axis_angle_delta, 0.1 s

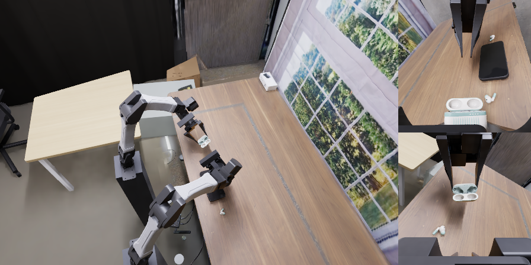R 448 68 107, 2 91 -42, 89 18 42, 20. L 417 237 100, 39 -84 -38, -88 -22 -42, 57. Camera 191 -502 1197, 16 57 -80, 96 -27 0

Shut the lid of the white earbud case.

right position: -0.4 4.4 -0.4; rotation: -0.02 0.01 1.00 4.5; gripper: 2.0
left position: 0.0 0.0 0.0; gripper: 1.6
